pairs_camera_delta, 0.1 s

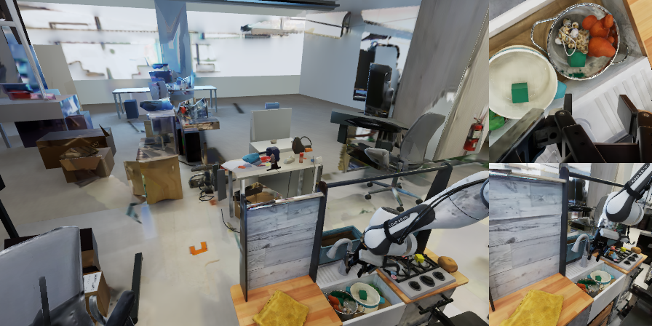R 482 486 1037, -24 89 40, -95 -31 11, 50. Camera 972, 0 -91 -41

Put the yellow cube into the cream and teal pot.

position x=+36 y=-9 z=+6 rotation rx=+2.2 ry=+0.5 rz=-2.3 grip=-1
